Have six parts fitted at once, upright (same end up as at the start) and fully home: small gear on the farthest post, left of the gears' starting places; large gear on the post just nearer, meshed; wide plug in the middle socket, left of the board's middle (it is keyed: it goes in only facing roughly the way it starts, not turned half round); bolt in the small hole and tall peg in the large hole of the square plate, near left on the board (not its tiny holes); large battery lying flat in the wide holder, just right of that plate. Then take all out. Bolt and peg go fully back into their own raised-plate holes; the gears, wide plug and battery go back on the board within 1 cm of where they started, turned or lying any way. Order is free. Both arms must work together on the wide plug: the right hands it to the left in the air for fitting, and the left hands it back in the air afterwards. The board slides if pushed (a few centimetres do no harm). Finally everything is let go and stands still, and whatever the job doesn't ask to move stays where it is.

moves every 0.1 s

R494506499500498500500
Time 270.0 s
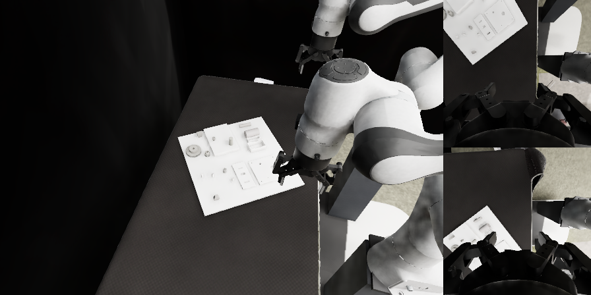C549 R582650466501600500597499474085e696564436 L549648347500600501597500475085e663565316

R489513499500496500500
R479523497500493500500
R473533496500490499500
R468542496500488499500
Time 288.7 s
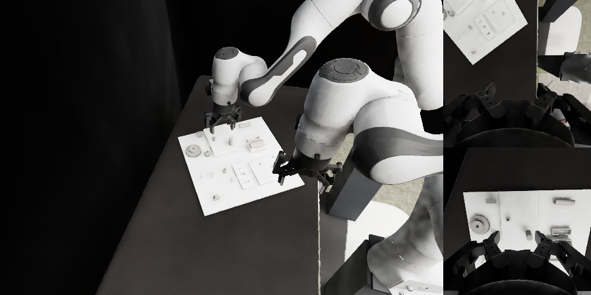C549 R500701447495600501595504532071e605579449 L549648347500600501597500475085e663565316

R474516509499498495500
R476520509499498494500
R479519508499498494500
R487518508499498495500
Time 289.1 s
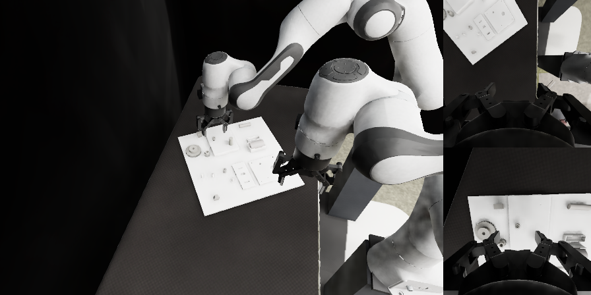C549 R492706448496600501595503532071e599586450 L549648347500600501597500475085e663565316

R494516507499498495500
R501513506499497496500
R503510505499497496500
R503507505500497497500
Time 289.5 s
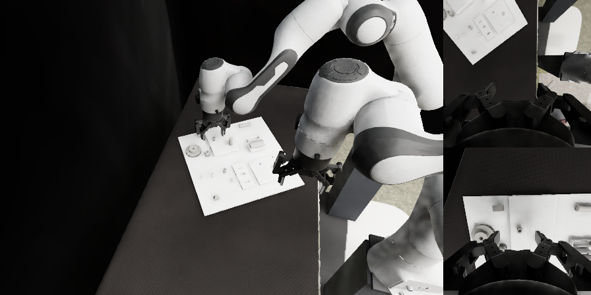C549 R492711449498600500595502532071e596589450 L549648347500600501597500475085e663565316

R502506505500498497500
R502506505500498498500
R501507505500498498500
R501505505
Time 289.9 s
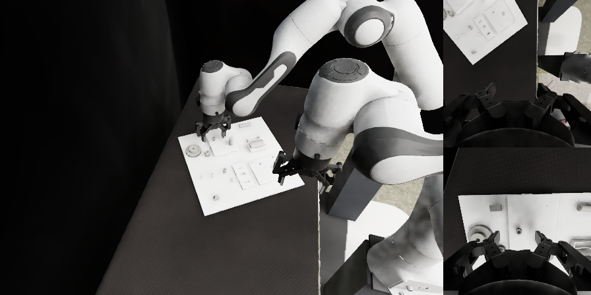C549 R492714448499600500595501532071e595590450 L549648347500600501597500475085e663565316

R501503505
R500500506
R500498506
R500497506
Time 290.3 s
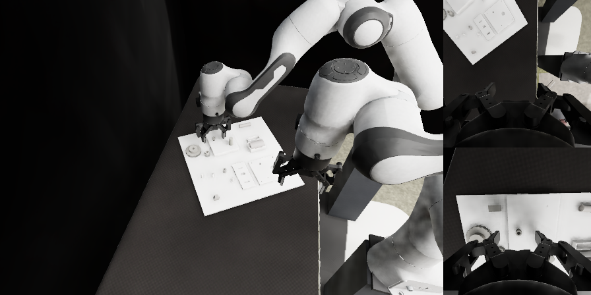C549 R492715449498600500595501532071e594591451 L549648347500600501597500475085e663565316

R501498505
R502499503
R503499501
R503500499
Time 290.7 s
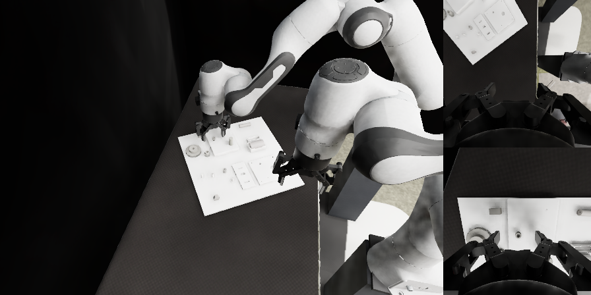C549 R492714450499600501594501534071e594591451 L549648347500600501597500475085e663565316

R502500498
R501500498
hold
hold
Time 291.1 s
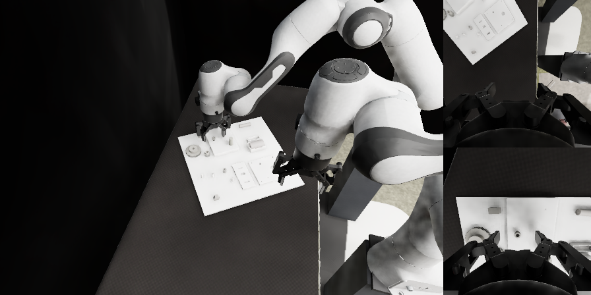C549 R492714450500600501594500534071e594591451 L549648347500600501597500475085e663565316

hold
hold
hold
hold
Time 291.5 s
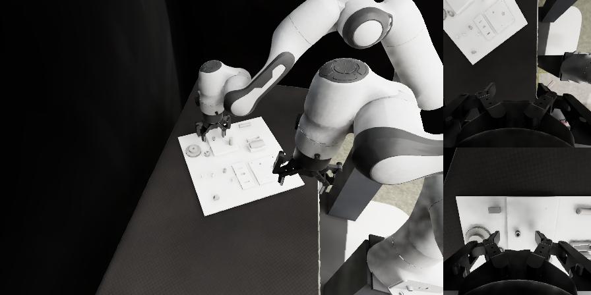C549 R492714450500600500594500533071e594591451 L549648347500600501597500475085e663565316

R500499500500500500460
R500499500500500500460
R500499500500500500460
R501500500500500500460
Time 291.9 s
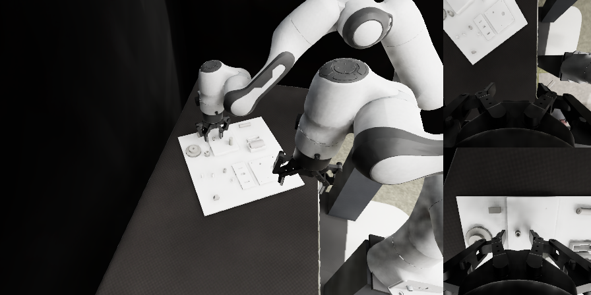C549 R492714450500600500594500533044e594591451 L549648347500600501597500475085e663565316

R501500500500500500460
R501500500500500500461
R501500500500500500470
R501500500500500500480
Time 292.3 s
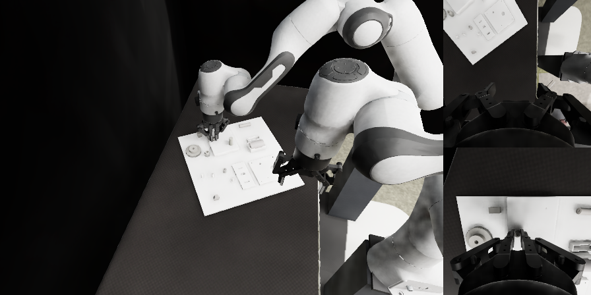C549 R492714450500600500594500533011e594591451 L549648347500600501597500475085e663565316

R501500500500500500488
R501500501500500500488
R502494501500500500488
R502488501
R502478500
R502468500500500499490
R505453499500500497490
R508443497501500495490
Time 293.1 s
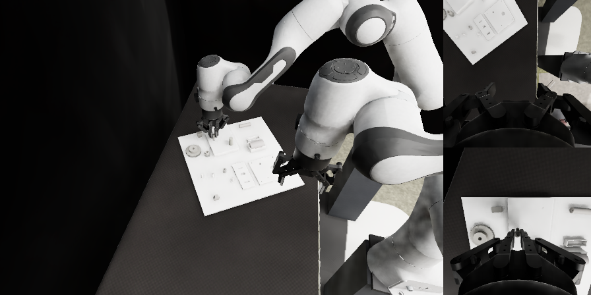C549 R492708450502600500594498533011e596589450 L549648347500600501597500475085e663565316

R520454488501500494490
R531468479501500494490
R541484473501500494490
R538494477502501495490
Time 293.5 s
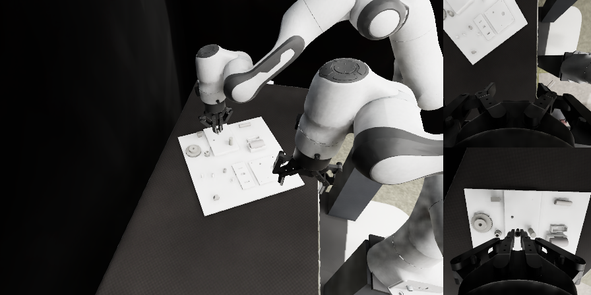C549 R498698445508600501593492535011e600583448 L549648347500600501597500475085e663565316

R542498477502502495490
R544497478502502495490
R548495476502503495490
R541493481502503496490
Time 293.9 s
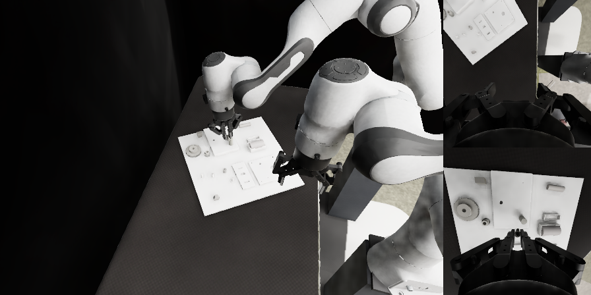C549 R506699438513599502592487536011e603580446 L549648347500600501597500475085e663565316

R543492480503503496490
R545492479503502496490
R549494476503502495490
R541494481503502496490
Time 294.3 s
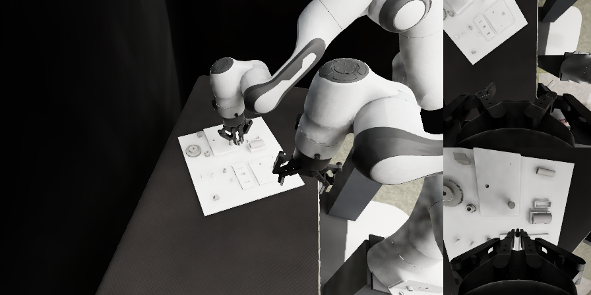C549 R518699431519598503592481536011e608576443 L549648347500600501597500475085e663565316

R542495480503502496490
R544495480503503496490
R546496479503503496490
R540496482502503497490
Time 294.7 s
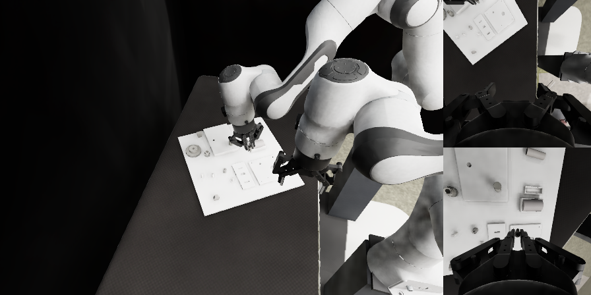C549 R528699424524597505590476535011e611573441 L549648347500600501597500475085e663565316

R531504487502502498490
R523510493502502499490
R517515497502503499490
R512516499502503500490
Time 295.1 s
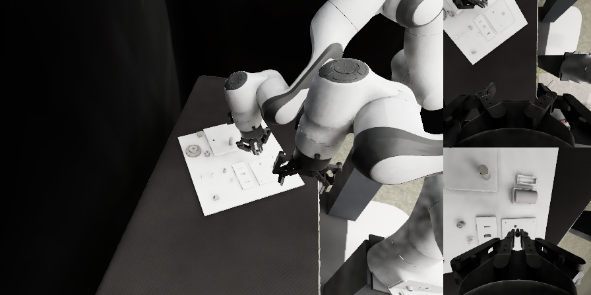C549 R534702422527596505589472535011e612572440 L549648347500600501597500475085e663565316

R507516498501503501490
R504516497501502502490
R503515497501502502490
R503515496501502502490
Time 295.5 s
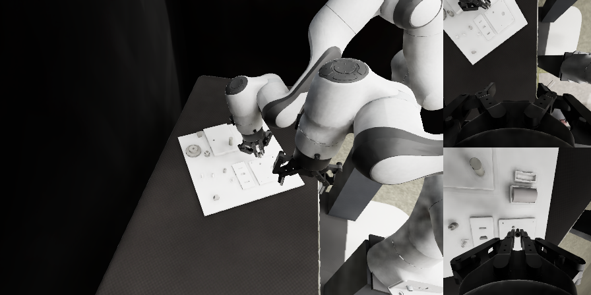C549 R536705422529596505589471535011e611573440 L549648347500600501597500475085e663565316

R502514496501502502490
R502514496502502502490
R501511497502502502490
R500508497502502503490
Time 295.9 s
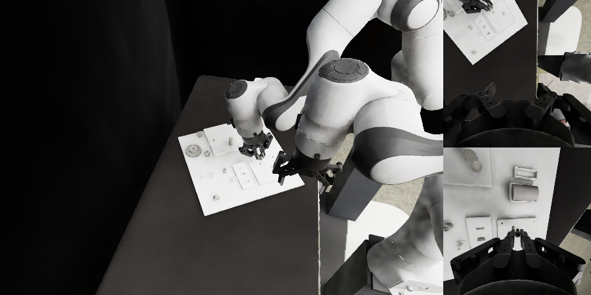C549 R537708421530595506589470535011e610574440 L549648347500600501597500475085e663565316

R499505498501502503490
R498504499501502503490
R498504499501502503490
R498504499501502503490
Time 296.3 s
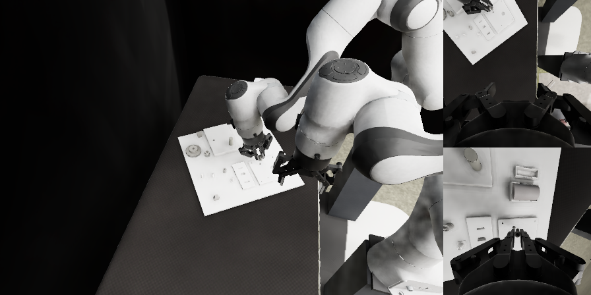C549 R536708420529595505589471534011e610575440 L549648347500600501597500475085e663565316

R500503500501502503490
R501503500
R501501502
R501500502
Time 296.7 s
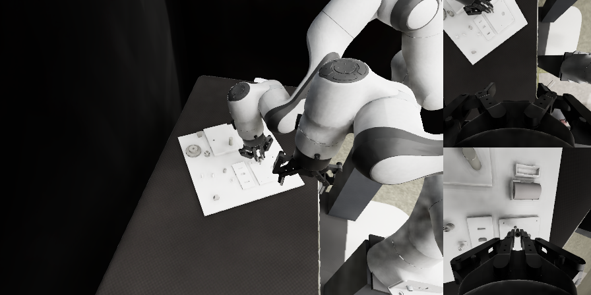C549 R536709420527596506590472533011e610575440 L549648347500600501597500475085e663565316

R500498503
R500498502
R500498501
R501498500
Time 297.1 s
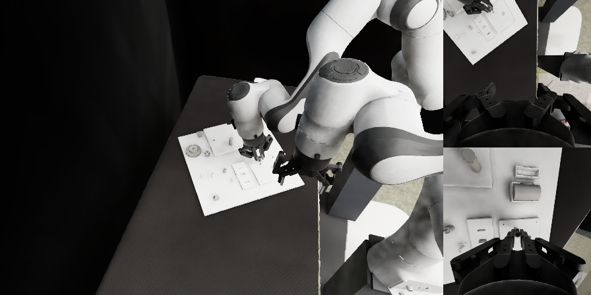C549 R536709421527596506590472532011e610575440 L549648347500600501597500475085e663565316

R501498500
R501498500
R501498500
R501498500
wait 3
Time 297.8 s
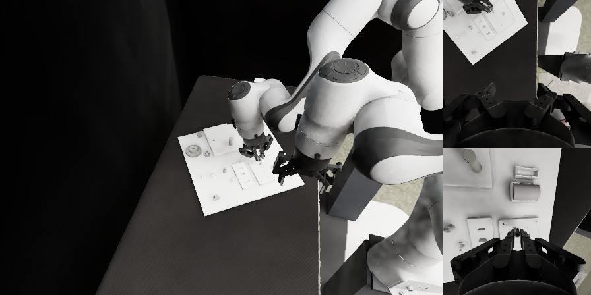C549 R536709421527596506590473533011e610574440 L549648347500600501597500475085e663565316

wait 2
R500503499
R500505498
R500507498
R499508498
R498509499
R498510499
